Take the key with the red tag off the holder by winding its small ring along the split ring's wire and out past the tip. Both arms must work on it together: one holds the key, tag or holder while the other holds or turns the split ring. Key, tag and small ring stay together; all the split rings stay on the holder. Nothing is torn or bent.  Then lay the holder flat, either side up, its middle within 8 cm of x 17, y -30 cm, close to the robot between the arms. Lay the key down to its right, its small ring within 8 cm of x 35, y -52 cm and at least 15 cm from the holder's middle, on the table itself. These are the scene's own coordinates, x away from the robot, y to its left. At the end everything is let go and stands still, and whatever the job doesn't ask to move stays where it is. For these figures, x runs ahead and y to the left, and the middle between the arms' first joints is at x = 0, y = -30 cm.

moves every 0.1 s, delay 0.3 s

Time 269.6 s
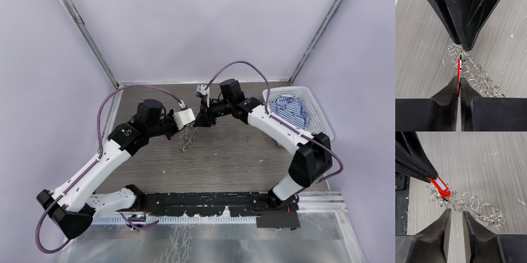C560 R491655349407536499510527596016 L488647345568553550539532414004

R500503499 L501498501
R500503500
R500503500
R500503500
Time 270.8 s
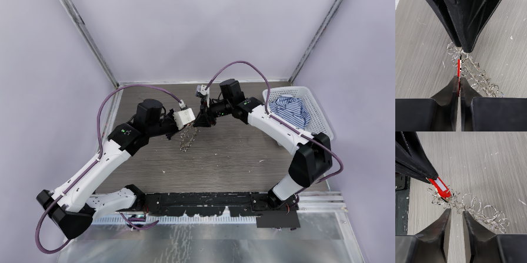C560 R491655349407536499509527596016 L488646345569552550539532414004

hold
hold
hold
hold
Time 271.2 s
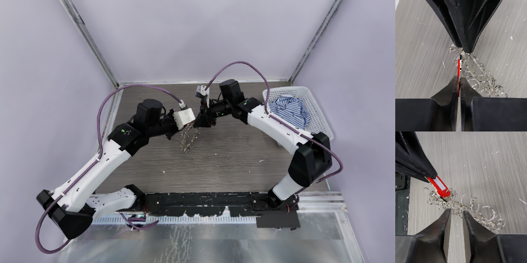C560 R491656349407536499510527596016 L488646345569552550539532414004

hold
hold
hold
hold
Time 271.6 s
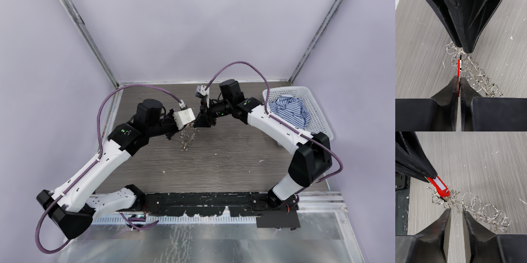C560 R491656349407536499510527596016 L488646345569552550539532414004

hold
hold
hold
hold
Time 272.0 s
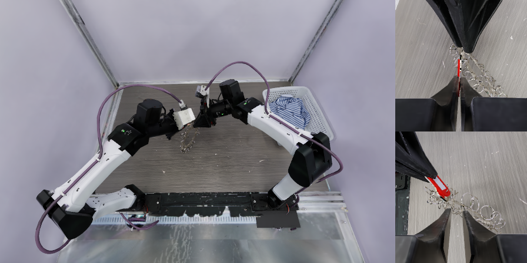C560 R491656349407536499510527596016 L488646345569552550539532414004

hold
hold
hold
hold
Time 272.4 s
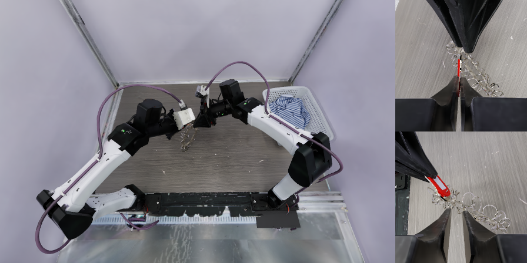C560 R491656349407536499510527596016 L488646345569552550539532414004

hold
hold
hold
hold
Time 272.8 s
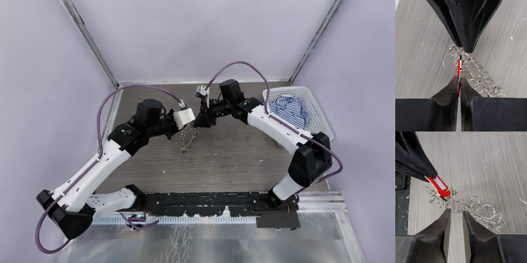C560 R491656349407536499510527596016 L488646345569552550539532414004

hold
hold
hold
hold
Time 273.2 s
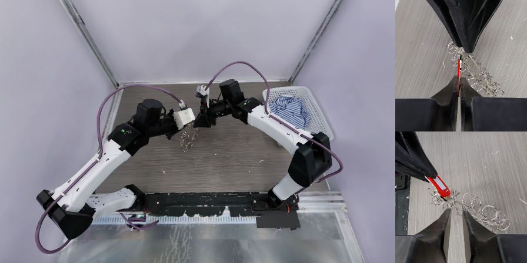C560 R491656349407536499510527596016 L488646345569552550539532414004

hold
hold
hold
hold
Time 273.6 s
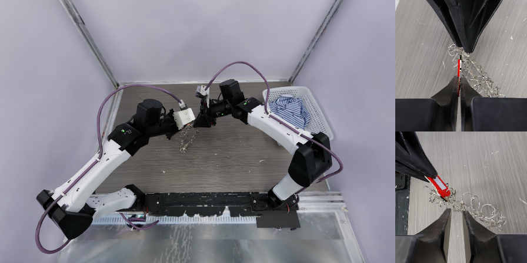C560 R491656349407536499510527596016 L488646345569552550539532414004

hold
hold
hold
hold
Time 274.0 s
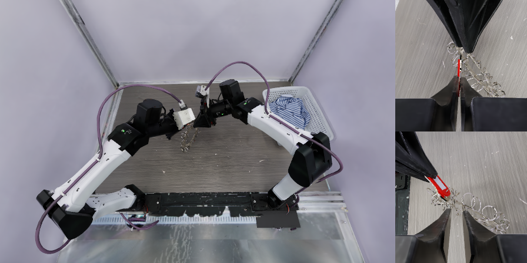C560 R491656349407536499510527596016 L488646345569552550539532414004

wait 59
R500501499499500500495
R500501497499500500495
R499502496
R500502495498499500500
R498503496
R495504496
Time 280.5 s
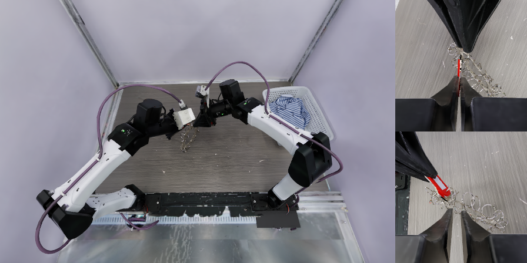C560 R491656349407536499510527596011 L488646345569552550539532414004

R494504496
R492505496
R490506496
R489506497
R490506499
R492506500
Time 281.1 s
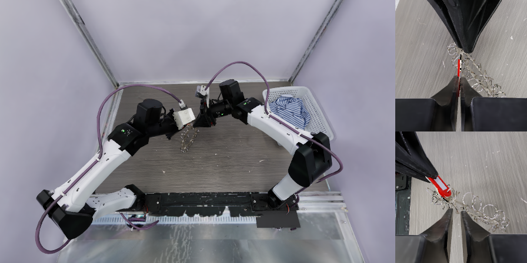C560 R491656348407536498510529595011 L488646345569552550539532414004

R494504500
R494503500
R495503500
R495504500
